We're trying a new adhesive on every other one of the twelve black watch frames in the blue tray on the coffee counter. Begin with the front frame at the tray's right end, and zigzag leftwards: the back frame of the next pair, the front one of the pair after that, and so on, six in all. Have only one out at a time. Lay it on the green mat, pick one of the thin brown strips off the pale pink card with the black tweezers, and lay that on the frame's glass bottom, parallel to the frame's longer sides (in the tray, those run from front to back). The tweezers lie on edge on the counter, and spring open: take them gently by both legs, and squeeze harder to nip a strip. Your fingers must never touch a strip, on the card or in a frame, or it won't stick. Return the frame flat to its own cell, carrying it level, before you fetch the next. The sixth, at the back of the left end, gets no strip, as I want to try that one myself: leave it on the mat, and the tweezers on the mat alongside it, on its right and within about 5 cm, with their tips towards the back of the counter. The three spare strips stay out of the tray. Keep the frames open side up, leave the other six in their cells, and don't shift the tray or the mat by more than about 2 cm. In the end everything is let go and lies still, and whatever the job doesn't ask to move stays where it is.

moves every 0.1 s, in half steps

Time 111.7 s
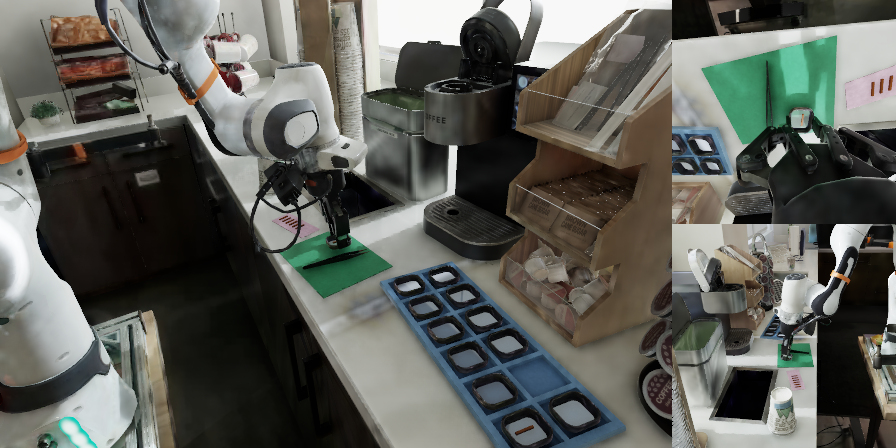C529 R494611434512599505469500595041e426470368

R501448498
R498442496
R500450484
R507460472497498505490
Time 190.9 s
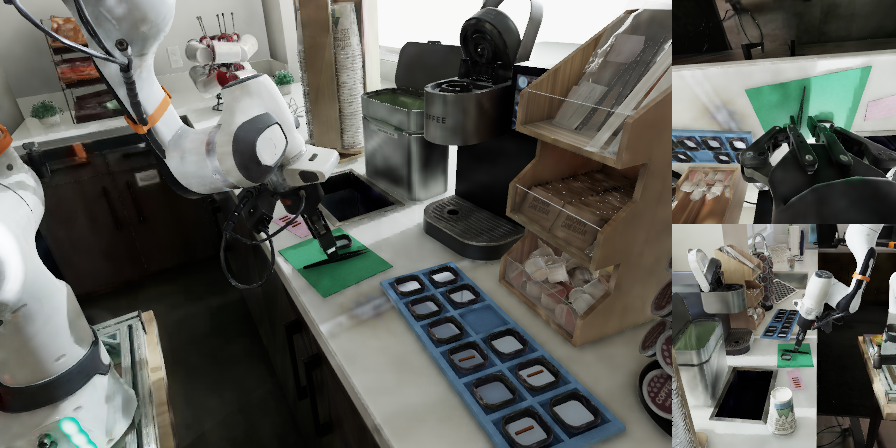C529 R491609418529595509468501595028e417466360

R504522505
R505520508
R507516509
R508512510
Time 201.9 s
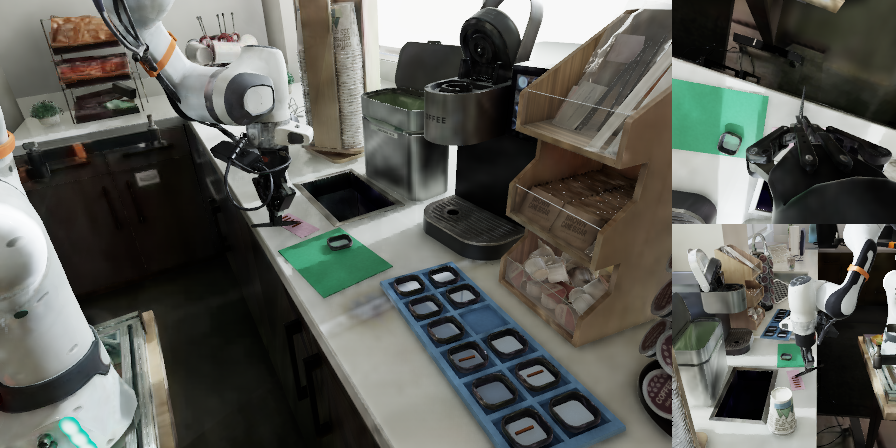C529 R460606450493600495435499576009e418468372

hold
hold
R498502499
hold
R498502499
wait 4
R500500500500498500491
R500500500500498500491
R500500500500500500493
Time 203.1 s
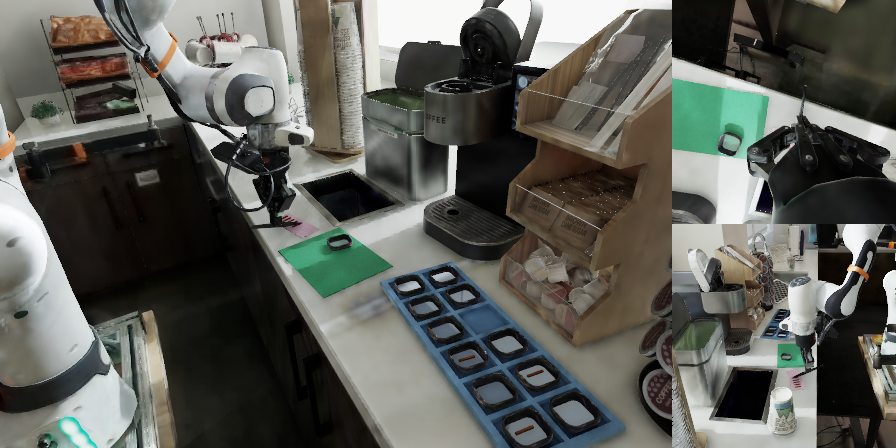C529 R460607449493600495435499576006e418469372

R500500500500500500495
R500500500500500500495
R500500500500500500495
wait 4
R500486500
R500472500
R501460498
R499454495
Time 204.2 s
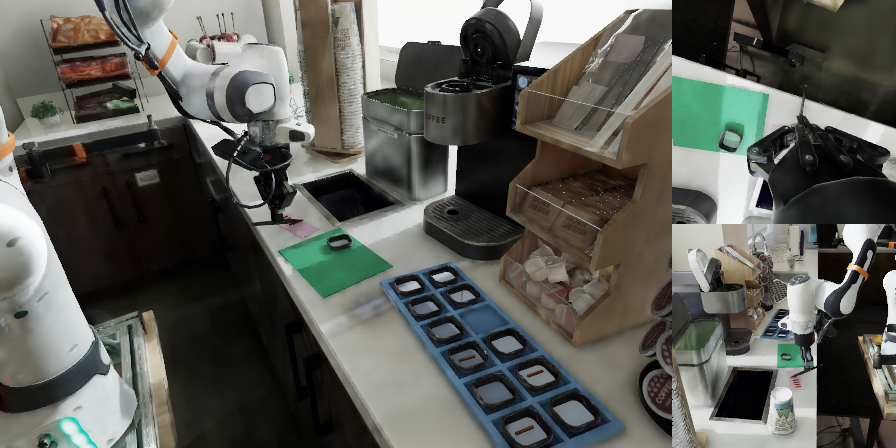C529 R461605450493600495435500576006e417468372

R503456483503506495495
R508462475507510492495
R518472457511518486495
R528482445516524481495
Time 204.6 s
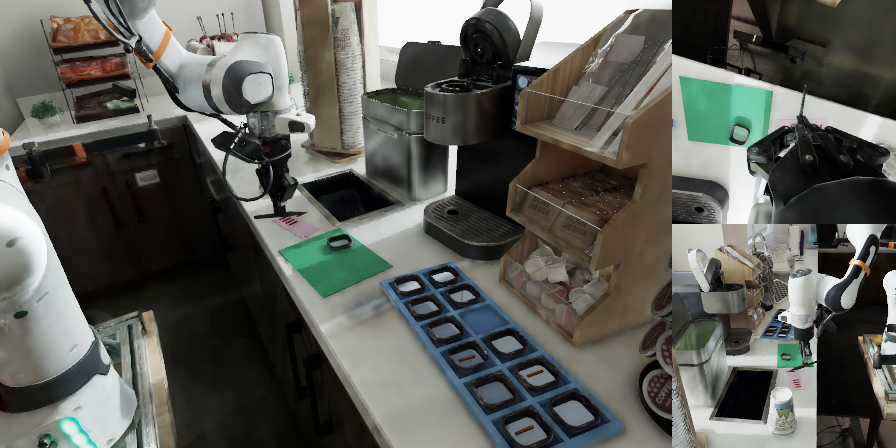C529 R463601450496600497437500578006e415467369

R537488434520530475495
R541492427521532468495
R544490422520534466495
R542490422519536465495
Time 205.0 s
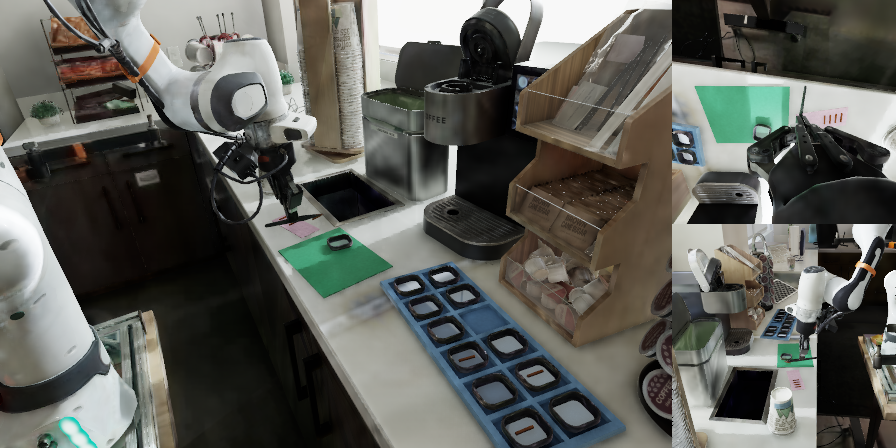C529 R471601442509599506449500586006e411465363

R537490427518534466495
R534492432517530468495
R517492452512520477495
R509502461509516482495
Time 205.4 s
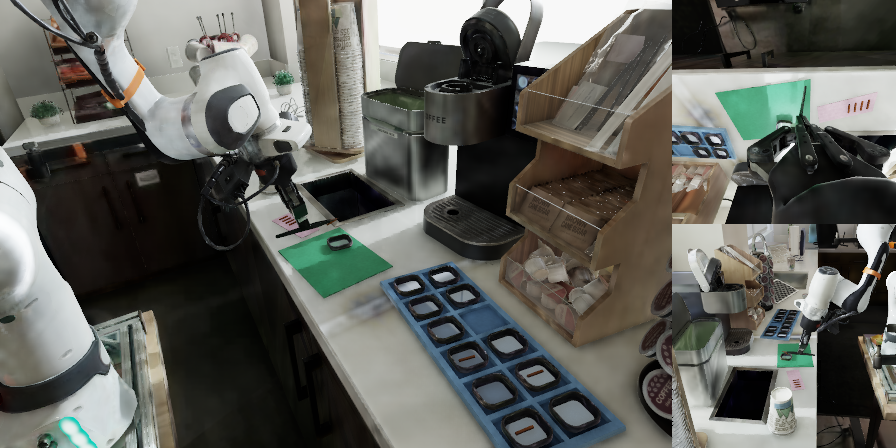C529 R478601433527596510464501593006e407464359

R509508470508514486495
R507510476507512488495
R504514481507510492495
R500518488506508494495
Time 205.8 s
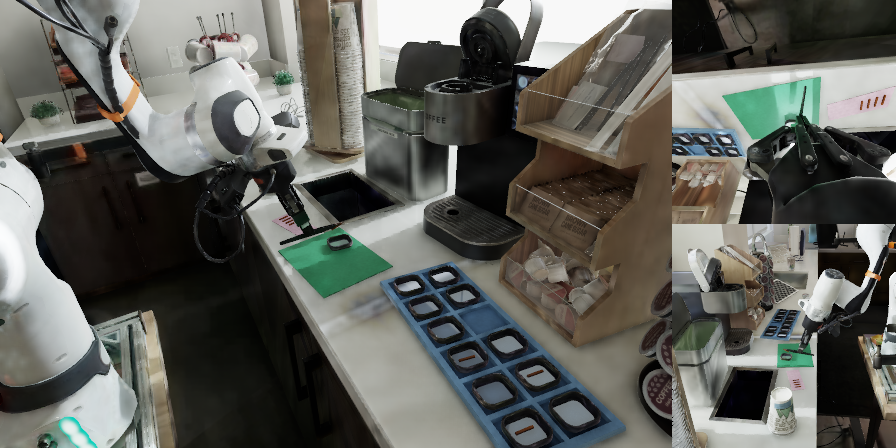C529 R480603429533594509469501595006e408464360

R497520493505504496495
R496522495505504499495
R496516500
R496516502
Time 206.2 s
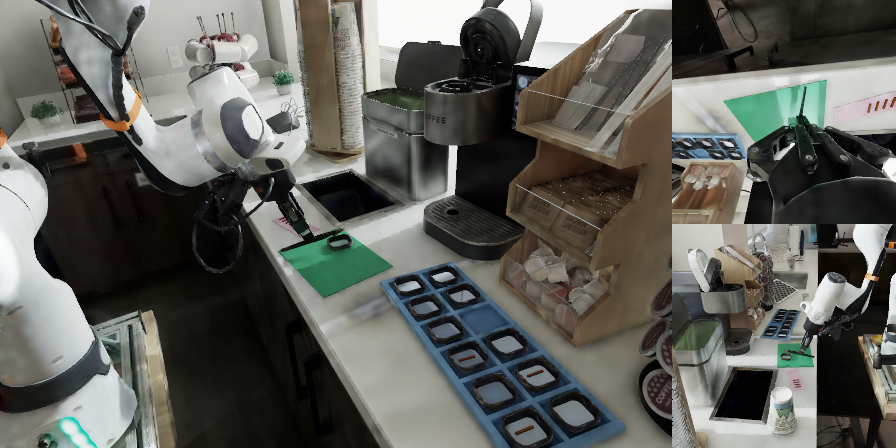C529 R480605428535593509471501596006e410464360

R496516507
R498512508
R497508510
R497504510
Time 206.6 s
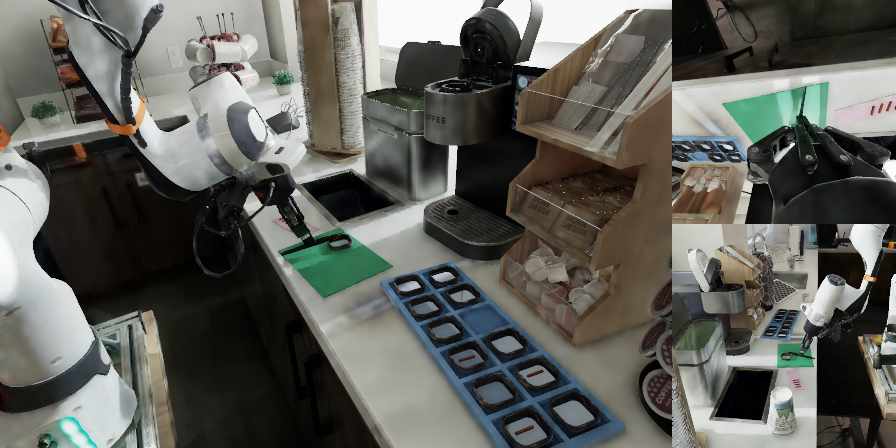C529 R480607428535593509471501596006e412465361

R497500510
R498498508
R496498507
R497500505
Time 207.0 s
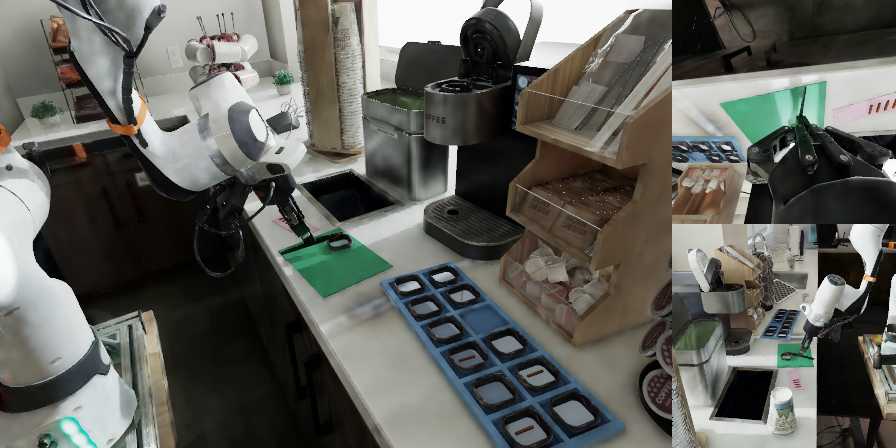C529 R480607428535593510471500596006e413465361

hold
hold
hold
hold
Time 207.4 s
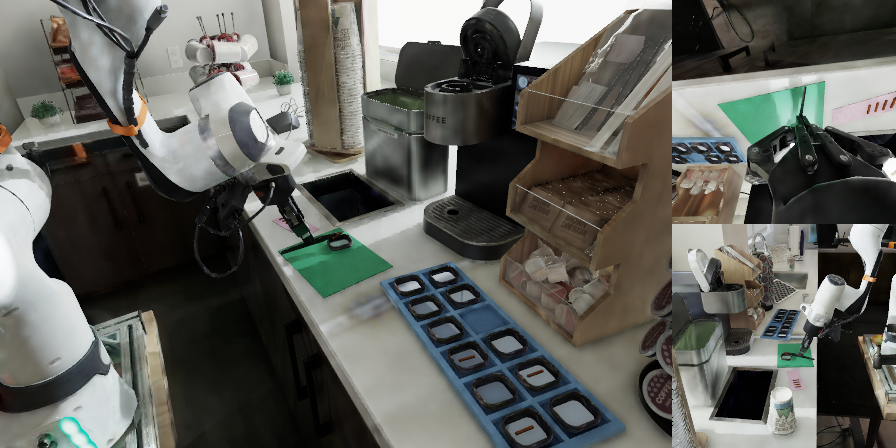C529 R480607429535593511471499596006e413465361

hold
R499502497
R499506497
R499508497
R500510500
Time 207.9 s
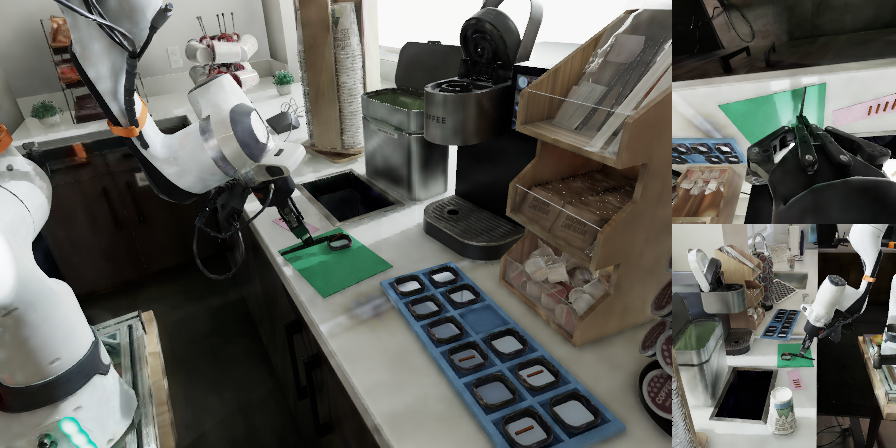C529 R480608428535593511471500596006e413465361

R502510501
R502508504
R504504505
R504502505
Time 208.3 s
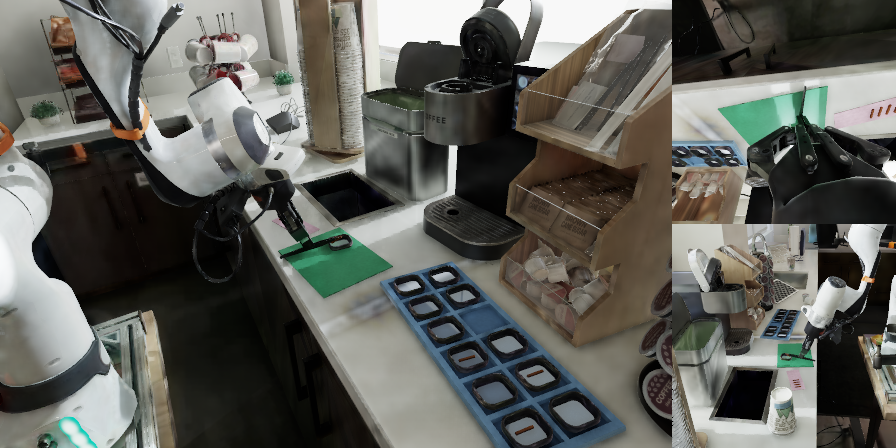C529 R479609428534593511471499596006e415465362

R504500505
R504500505
R504498505
R505500503
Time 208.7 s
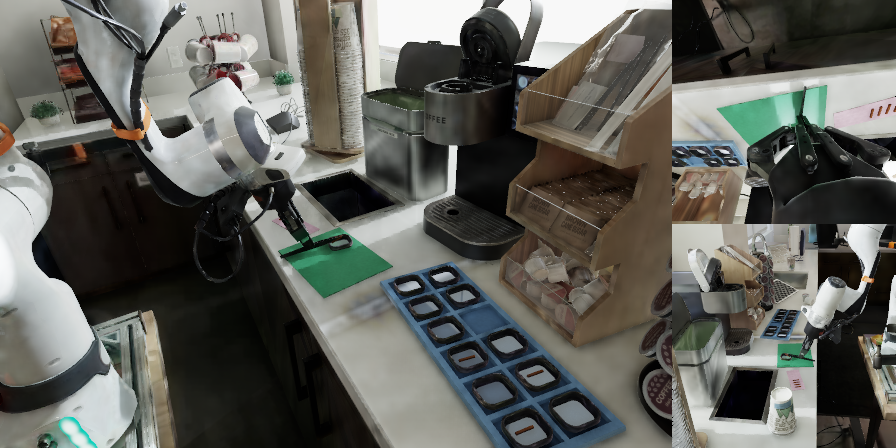C529 R479609428535593511471499596006e415466362

hold
hold
hold
R501500498498500499514
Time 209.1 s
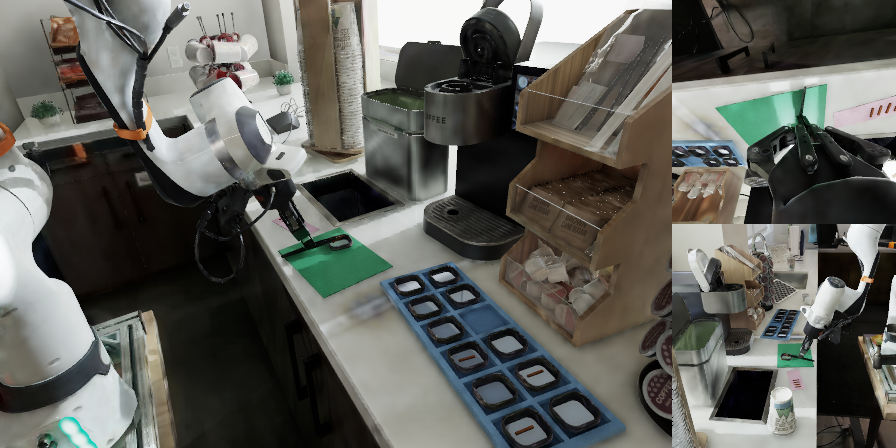C529 R480609429534593511471499596006e416466362

hold
hold
R501500498498500499494
R499500497498500499488
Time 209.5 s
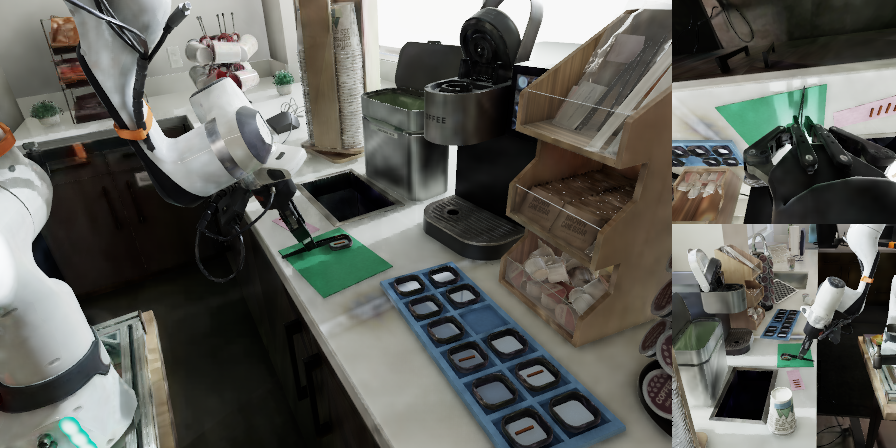C529 R480609429535593511471499596013e416466362

R499500497498500499490
hold
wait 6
R500488500
R500478500
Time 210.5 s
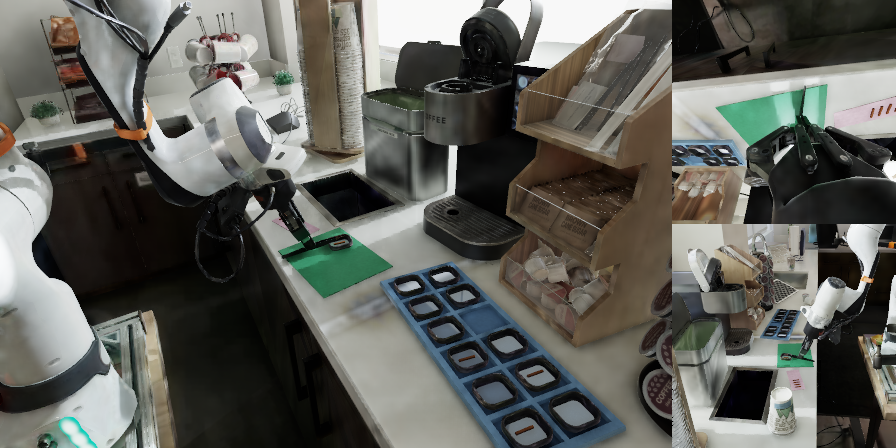C529 R480609429535593511471500596007e416466362

R502472497
R501466494
R512470479498498503500
R523474465498496508500
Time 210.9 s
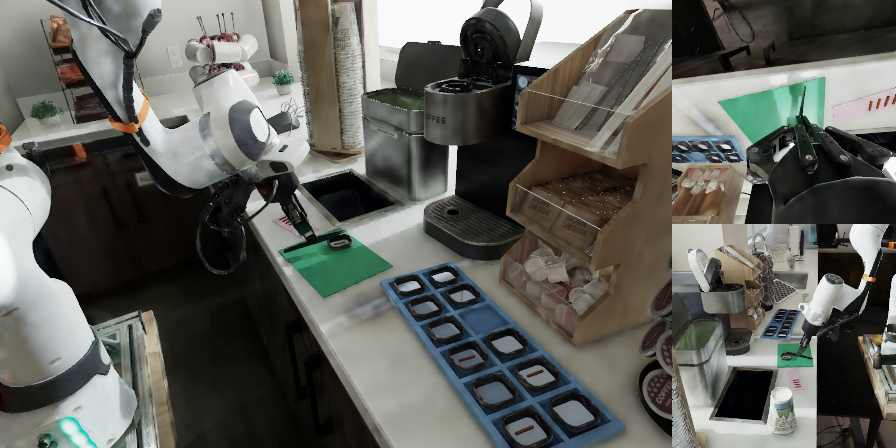C529 R481607429534593510472500596007e413465361

R536484452497494510500
R541494447496494511500
R539500451496494511500
R523500469498496508500
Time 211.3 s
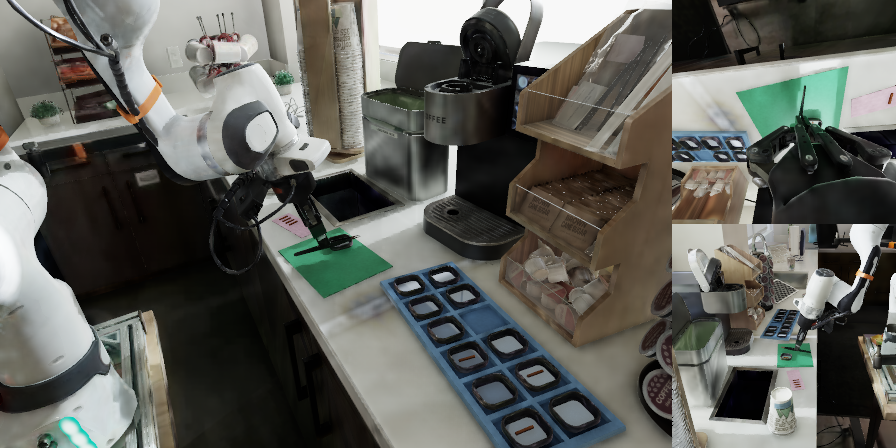C529 R488605422528596508472501596007e412465360

R518506478500496507500
R515510486500496507500
R518514485500496507500
R517514487500496507500
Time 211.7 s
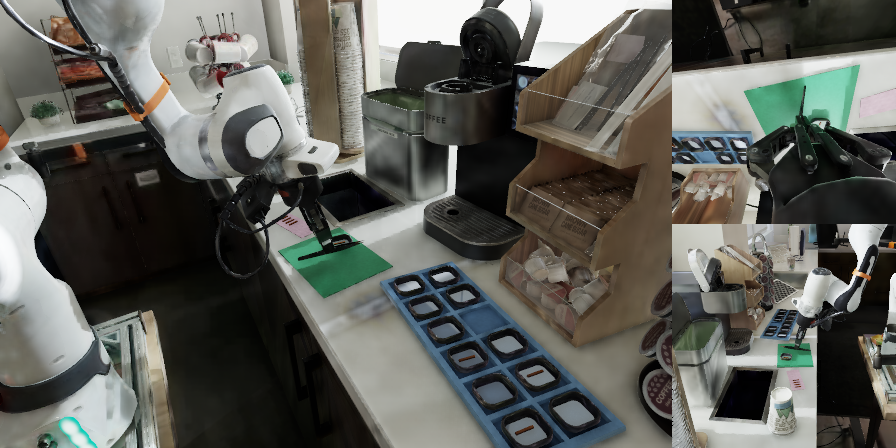C529 R490606419526596508471500596007e413465360

R516516493500496504500
R514518497
R512518500
R512518500
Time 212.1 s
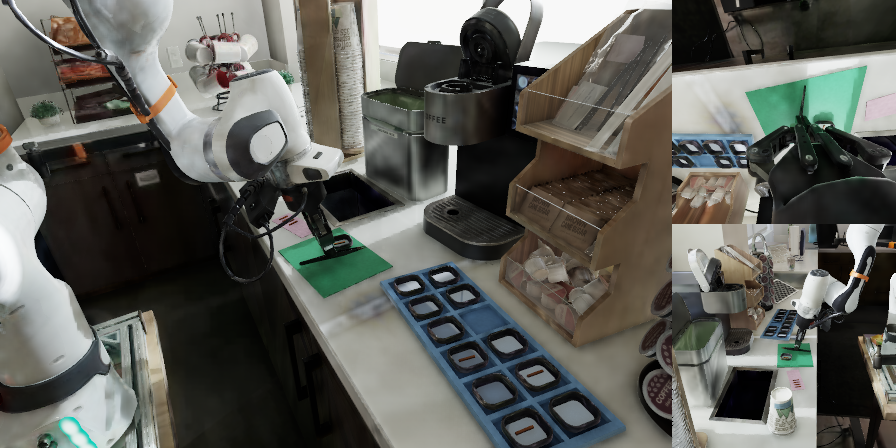C529 R490609418524597507470501595007e416465360

R512516500
R513512501
R512508503
R514504504
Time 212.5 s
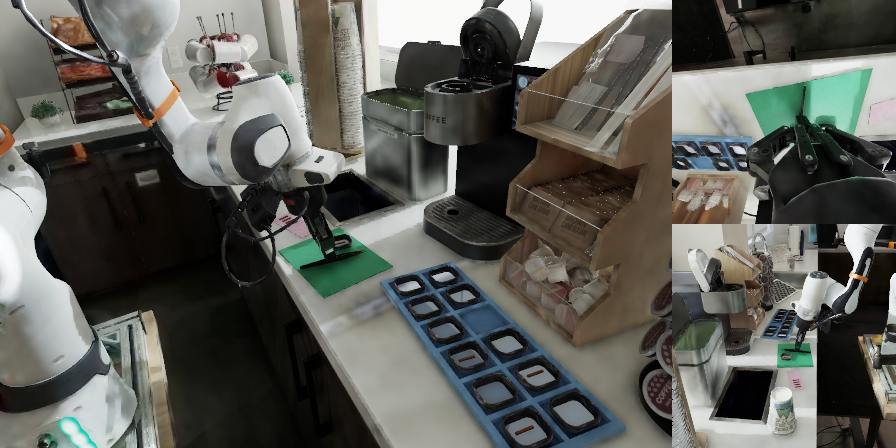C529 R490610417524597506469502595007e417466361

R514502504
R512500503
R512500503
R510500503
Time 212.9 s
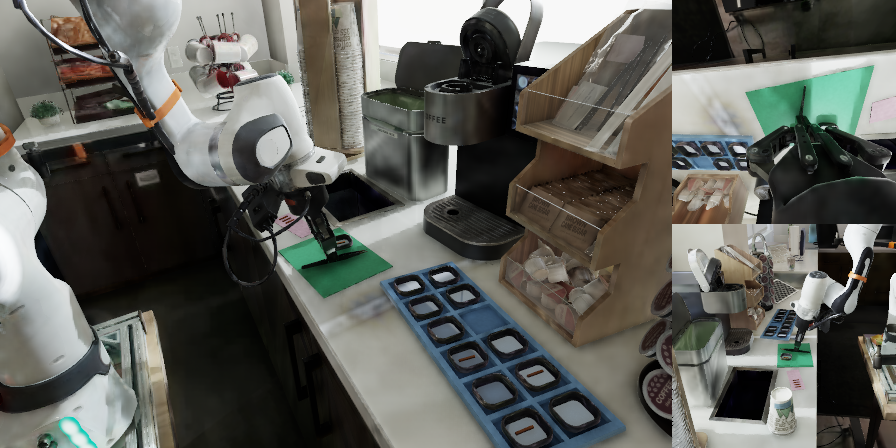C529 R491610417524597507470501595007e418466361

R507502504
R502502504
hold
hold
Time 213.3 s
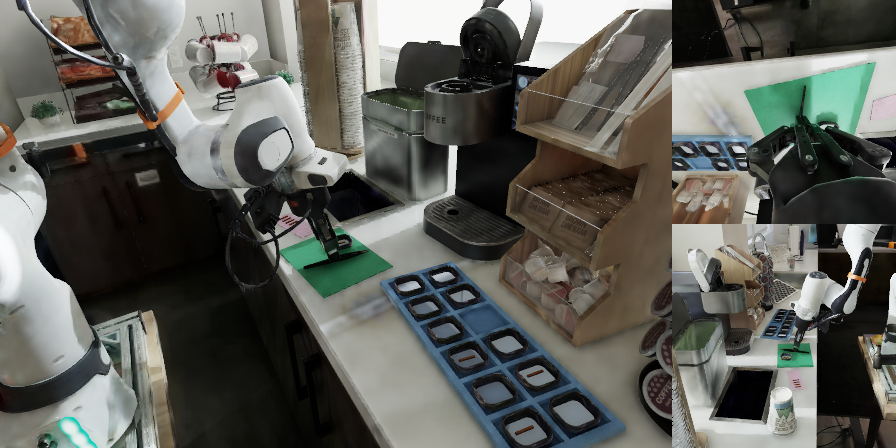C529 R492611418524597508470500595007e419466361

hold
hold
R500498500500500500516
R500496500500500500516
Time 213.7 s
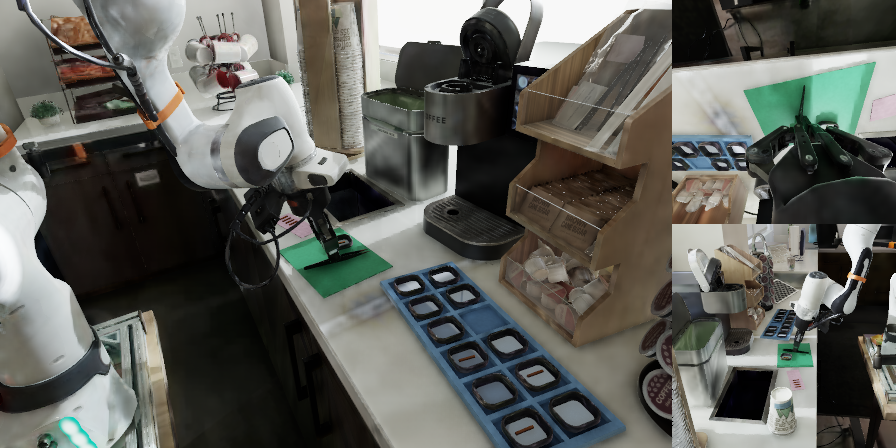C529 R492611418524597508470500595014e419466361

R498496499500500500514
R498494499500500500506
R498480499
R498466499
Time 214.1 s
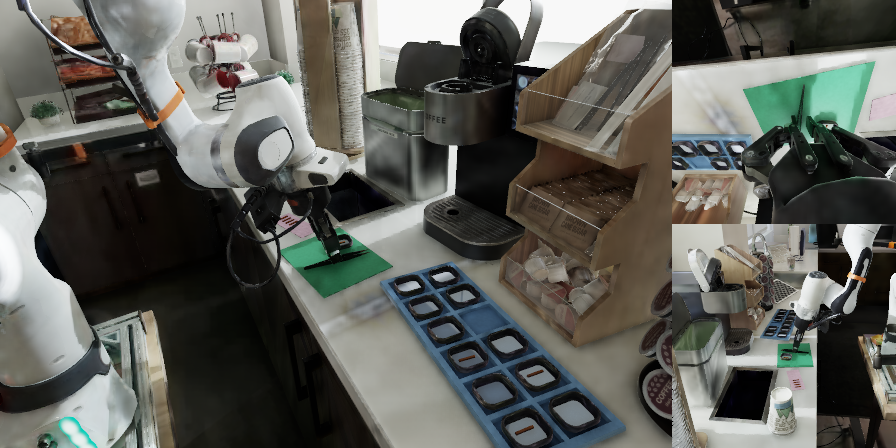C529 R492610418524597508469499595024e418466361

R498458499499500502532
R496454500498500503532
R495460513496500507530
R497468528493502512521
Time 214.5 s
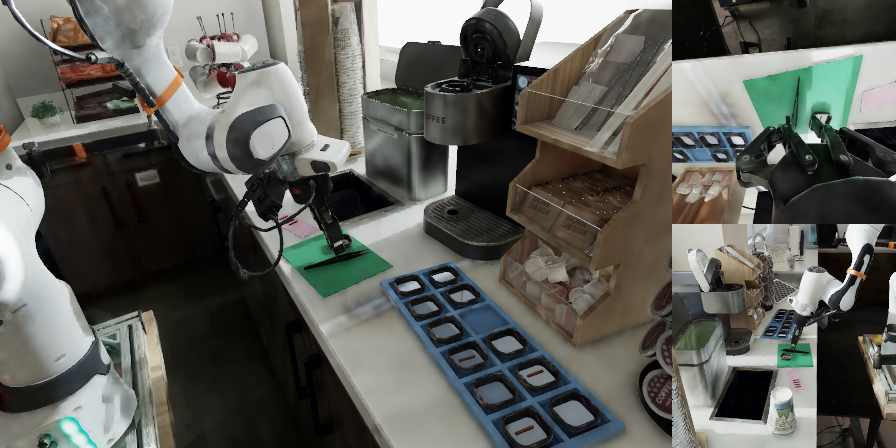C529 R493605420524597509469499595047e415465360

R499484544491502515513
R501496549492502516500
R500508551494502518500
R498516538495502516500
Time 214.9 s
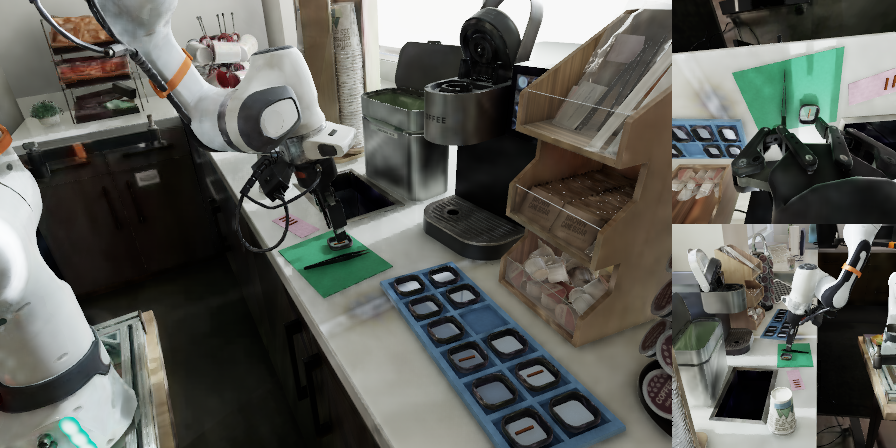C529 R494603427520598507469500595056e416466362

R498522531495502516500
R496524526496502514500
R496522523496502511500
R492520521496502511500
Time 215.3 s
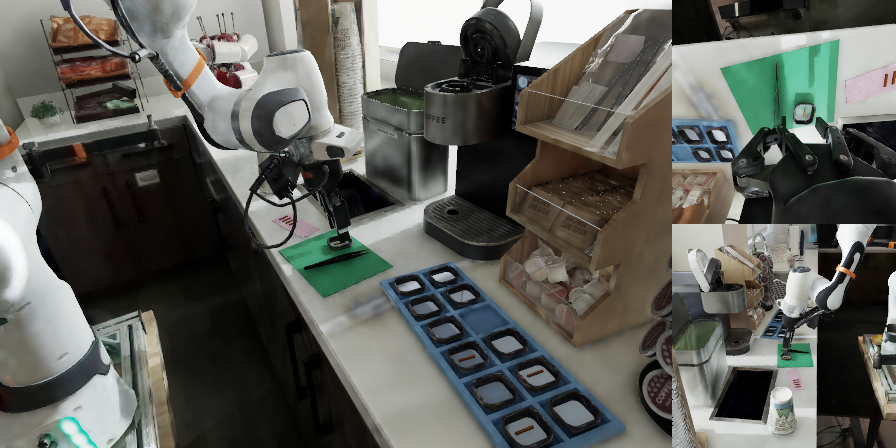C529 R495605430516599506469500595056e421467365

R493518519496502511500
R491518515497502510500
R493520512497502510500
R490516508498502508500
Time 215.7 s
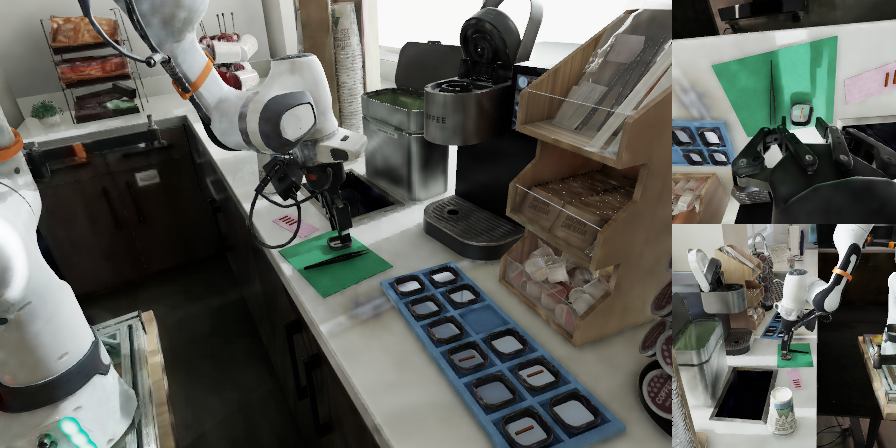C529 R495608432514599505468500595056e424469366

R490512506498504508500
R491506504497504505500
R491502504497504505500
R489502503497504505500
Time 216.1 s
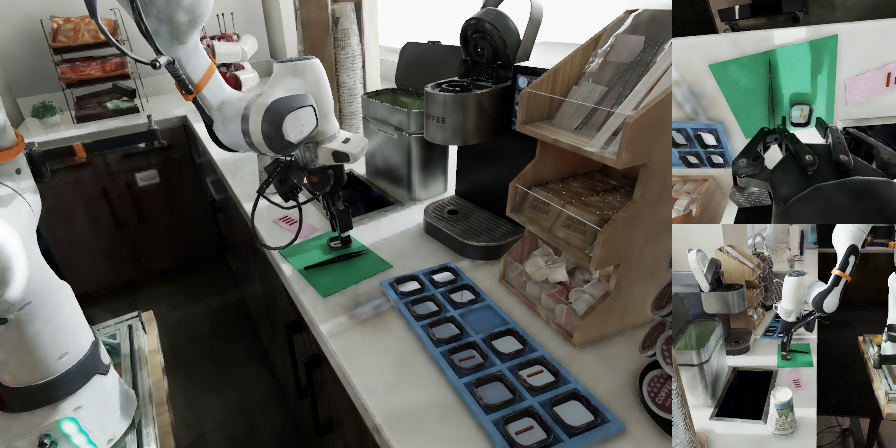C529 R495609433513599505468500595056e425469367

R490502501497504505500
R490502501498504503500
R495500501
R495500501
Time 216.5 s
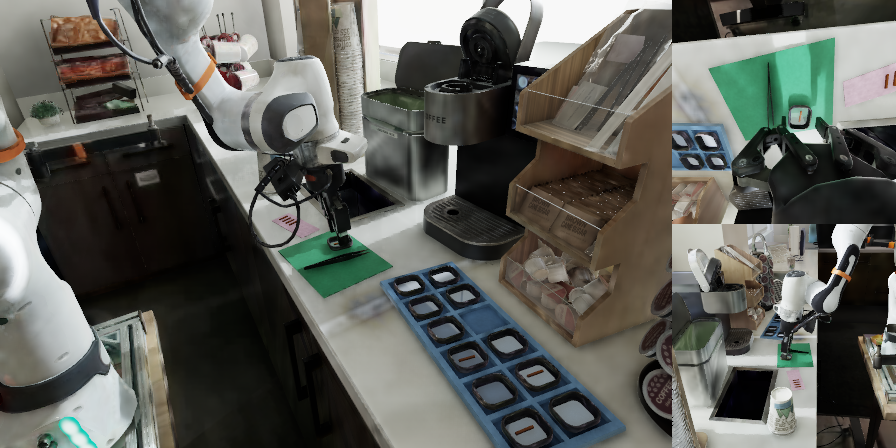C529 R494609433512599504469500595056e425469367

hold
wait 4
R503504499500498500500
R503510499
R503514499
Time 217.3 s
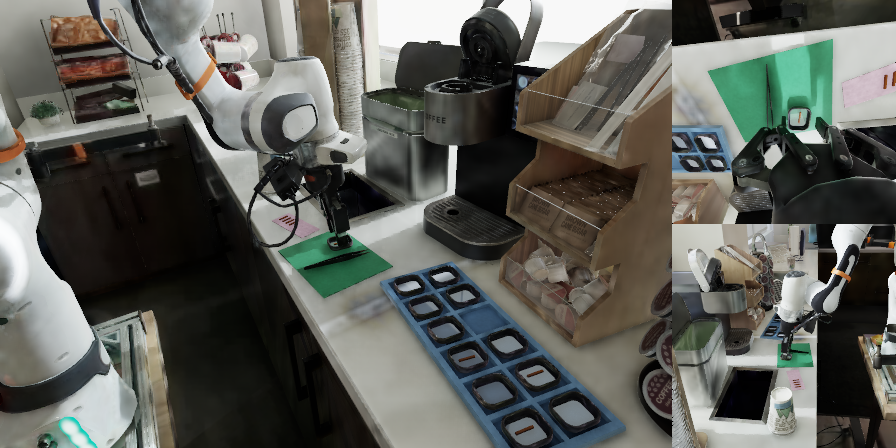C529 R494609433511599503470500595056e425469367

R503516499
R504514500
R506512501
R508508502
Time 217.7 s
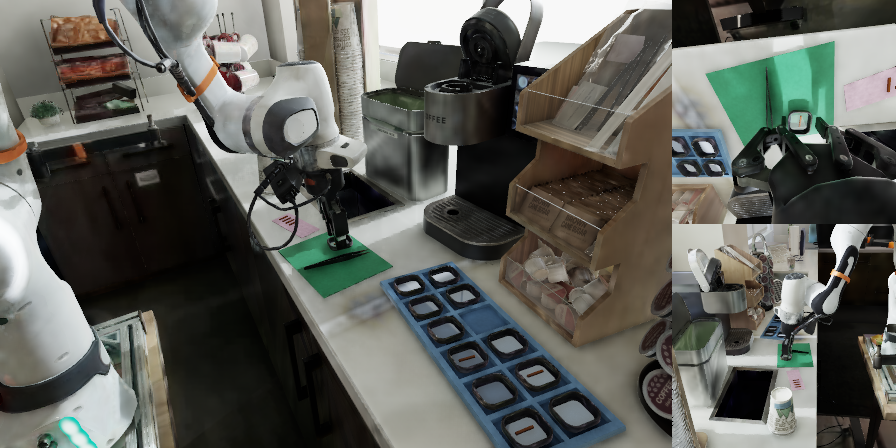C529 R493611433510599503470500595056e426470368

R511504502
R511502502
R511502502
R509502501
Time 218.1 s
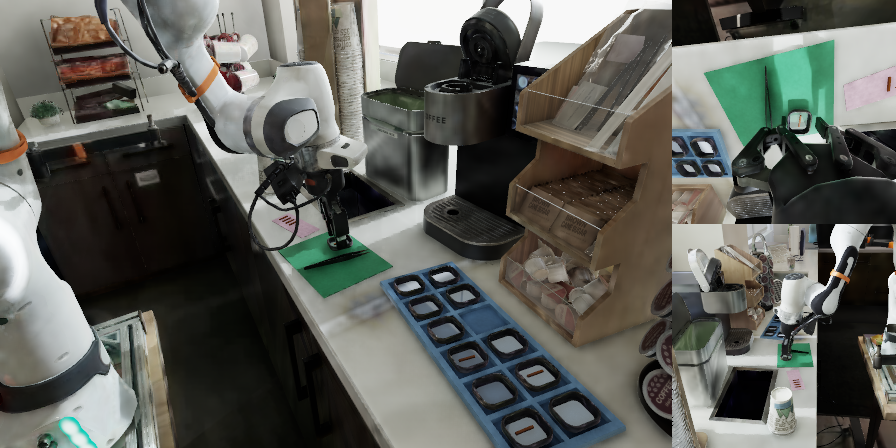C529 R493611433510599503470500595056e427470368

R507504500
R505504499
R504502498
hold
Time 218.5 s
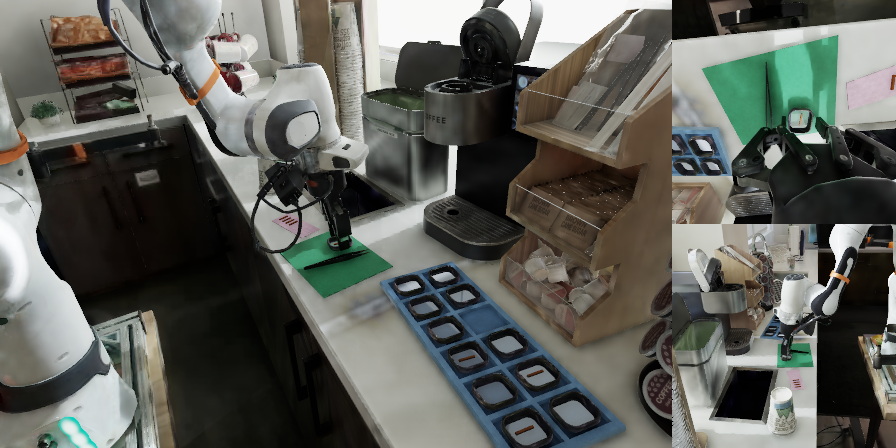C529 R494612433512599504469500595056e427470368

hold
hold
hold
R498498499500498500460
R498498499500498500460
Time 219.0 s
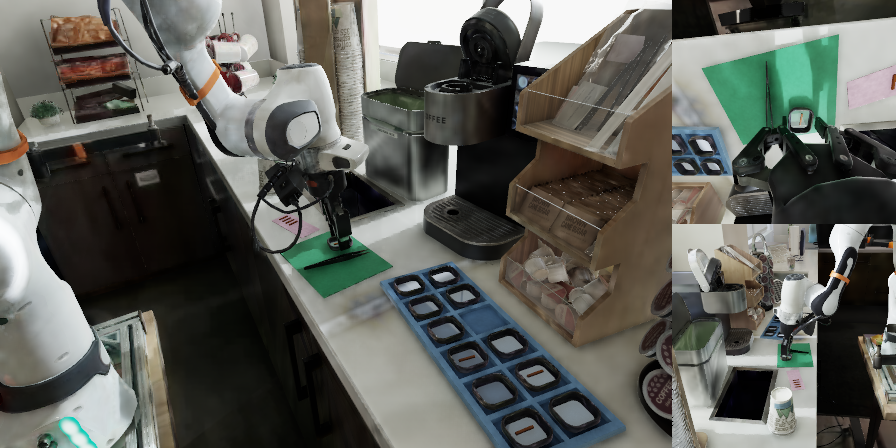C529 R495612433512599504469500595049e427470368

R498498499500498500460
R498498499500498500460
R498498499500498500460
R498498499500498500460
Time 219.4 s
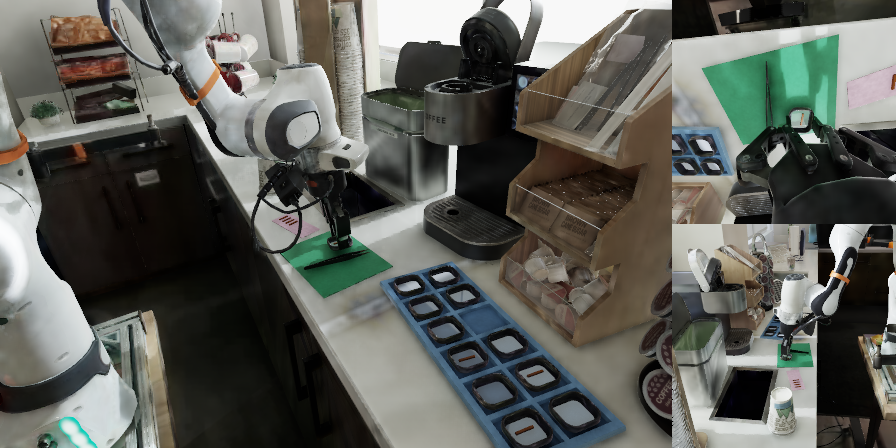C529 R495612433512599504469500595041e427470368

R498498499500498500460
hold
hold
hold
hold
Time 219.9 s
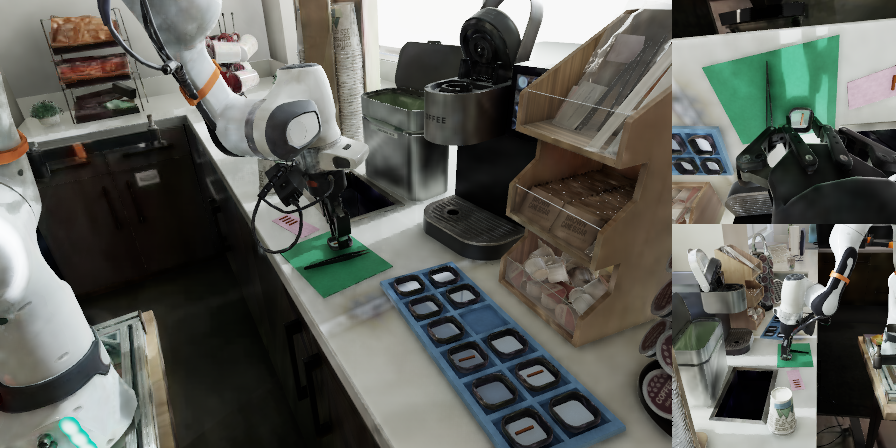C529 R495612433512599504468500595041e427470368

R498480499
R498460499
R498446499
R496440495
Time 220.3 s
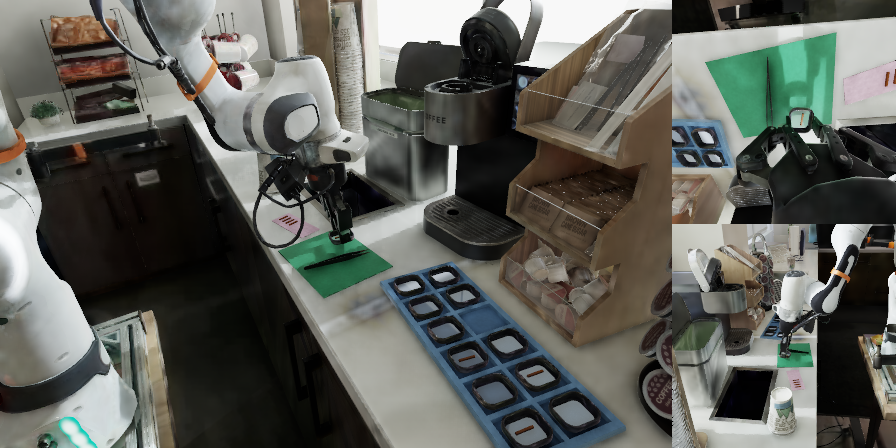C529 R496608434513599505467500595041e425469367

R501448482
R507458472499502506490
R525474450499504506490
R539486435499504506490
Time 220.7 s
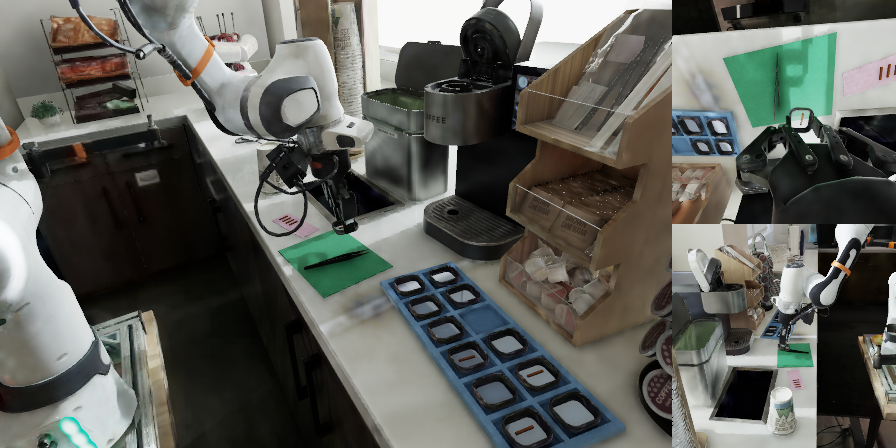C529 R499601430514599505467500595041e421467364

R532494442499502506490
R536498440499502506490
R537500438499502506490
R544498433499502506490
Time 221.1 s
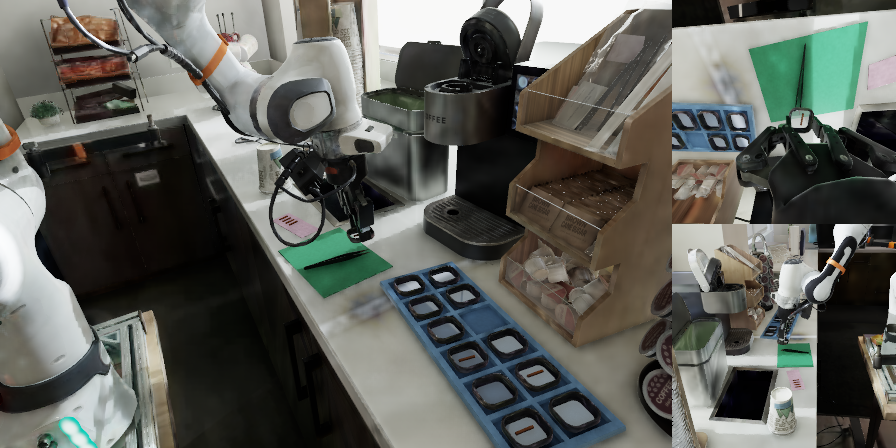C529 R506601421514599505468500595041e422467362

R552498429499502506490
R556498429499502506490
R559498433499502506490
R561500434500502507490
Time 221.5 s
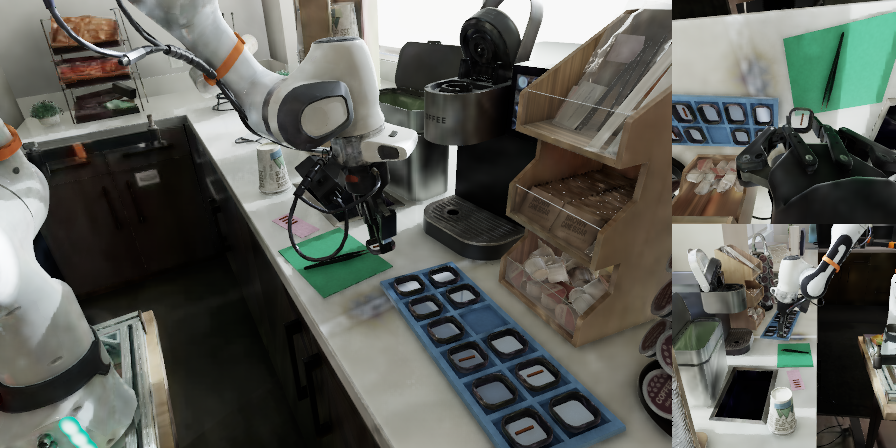C529 R515600409515599504468501595041e424467360

R561504436500502507490
R563508437500502507490
R566510437500502507490
R567510438501502510490
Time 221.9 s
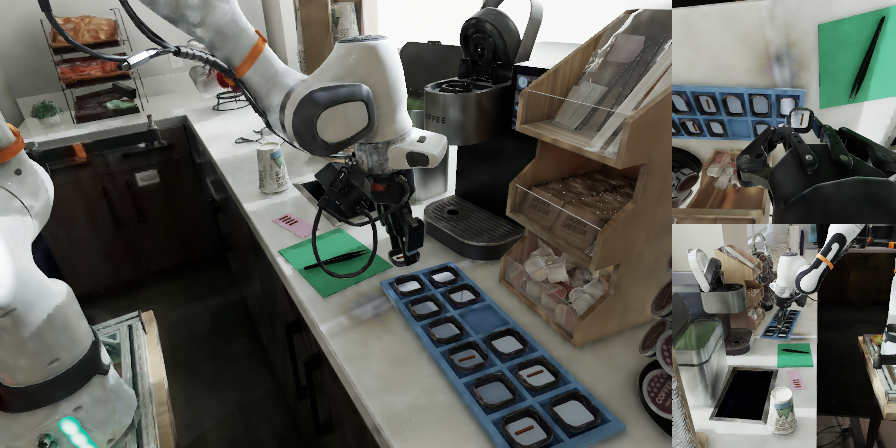C529 R524600397515599503468502595041e427468358

R567510438501502510490
R569510439502502508490
R569510439502502508490
R566512439502500508490
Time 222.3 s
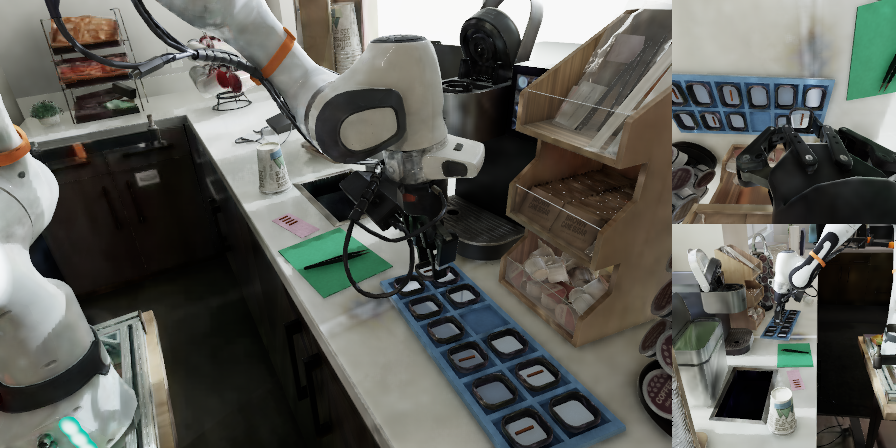C529 R534600386515599503468502595041e431470357

R567512438502500508490
R567514442502502508490
R555514454502502508490
R548522466502502508490
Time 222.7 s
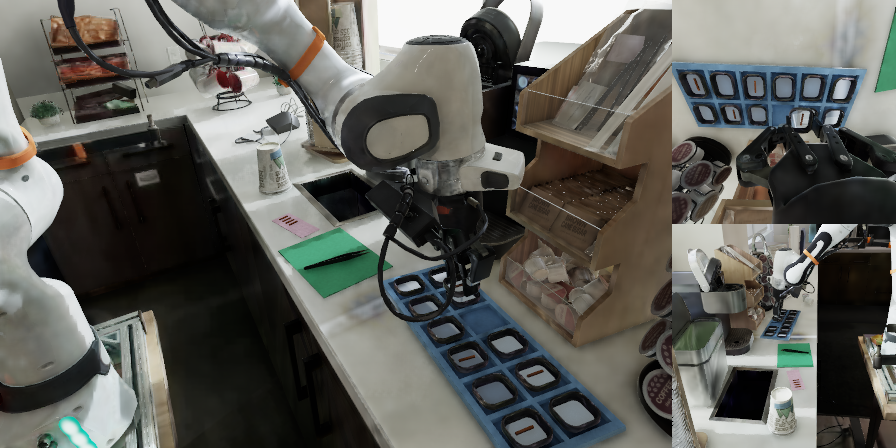C529 R542600376514599503468502595041e436472355

R540528475502500508490
R535530481503500507490
R526528488503502507490
R521528492503502507490
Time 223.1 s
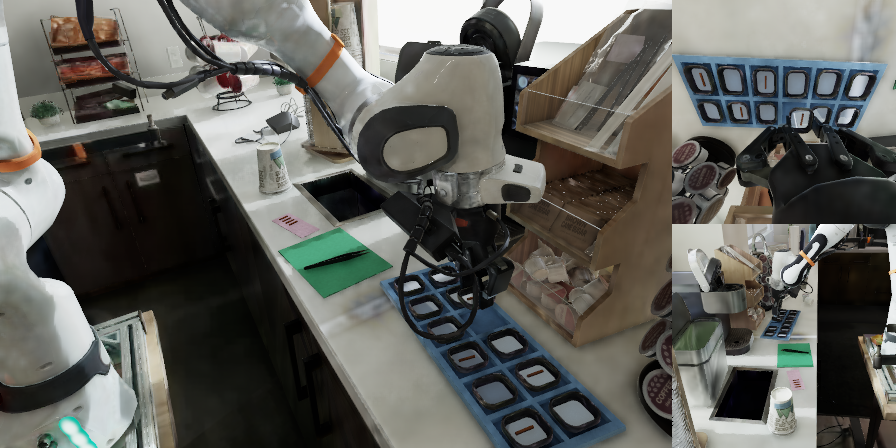C529 R546603372514599503468502595041e440474354

R519528495503502507490
R517528499504502505490
R515528498504502505490
R515524498
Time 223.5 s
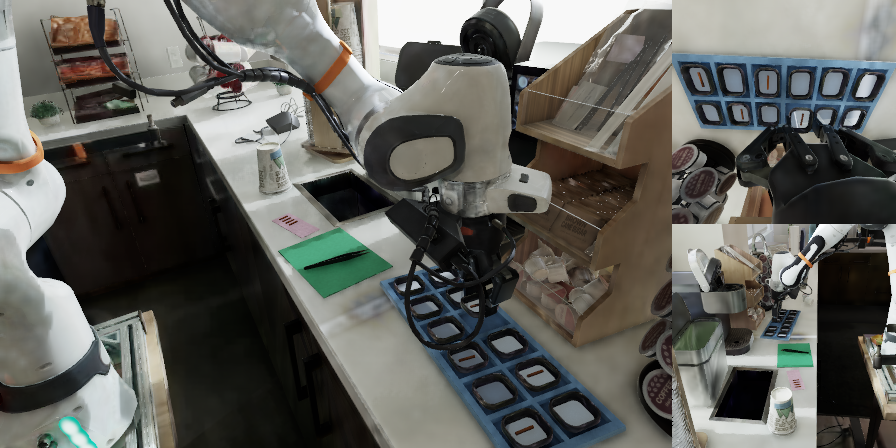C529 R547605371513599503468502595041e442476354

R516526500
R514526504
R513524505
R513520505
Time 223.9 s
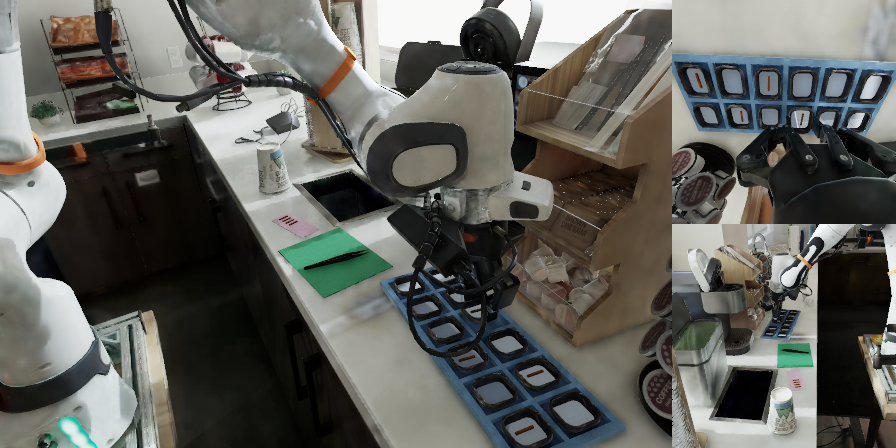C529 R547607370512599503468501595041e444476354

R513516505
R515512506
R515510506
R514510504
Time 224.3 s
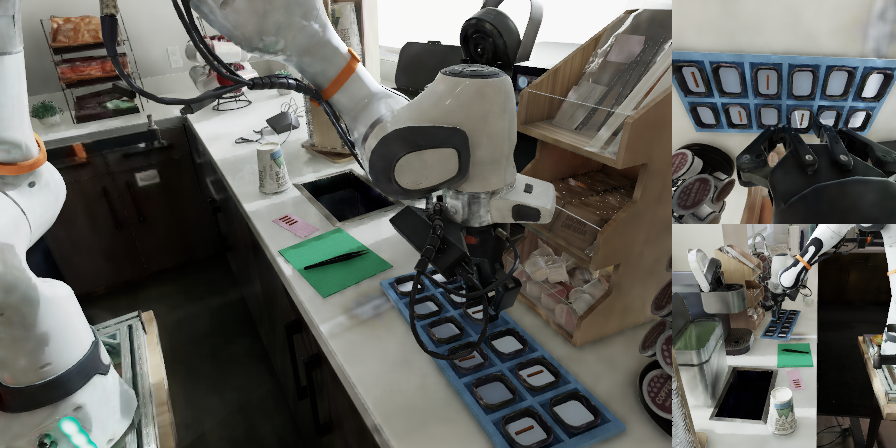C529 R548608371512599504468500595041e445477354

R508508502
R504506500
hold
hold
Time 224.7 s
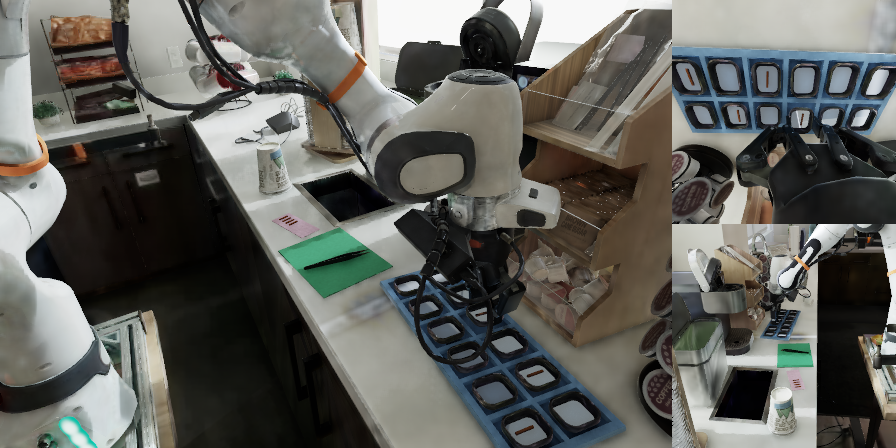C529 R549610371511599504469499595041e446478354

R497496501
R497496501
R496496500
R496498500
R496498500
R496498500
R496498500
R496500500
R497504501
R497508501
R496512500
R496514500
R497514501
R500512500
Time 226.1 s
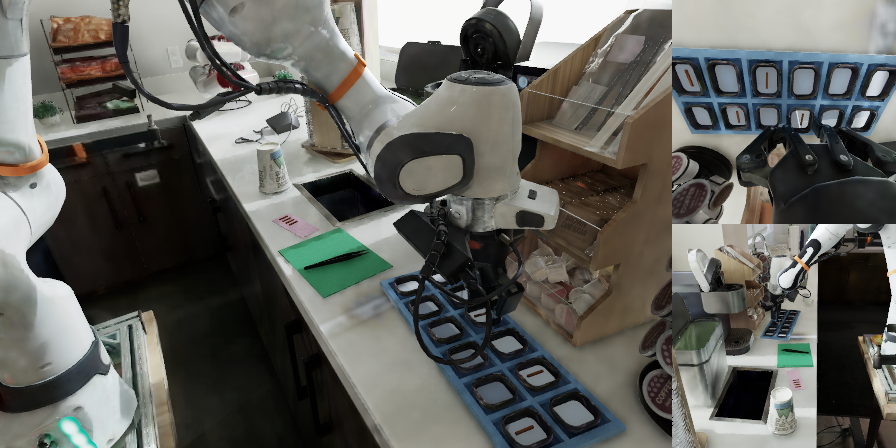C529 R548610371511599504468500595041e446478355

R502512501
R502510501
R502510501
R502510501
R503506499
R501504498
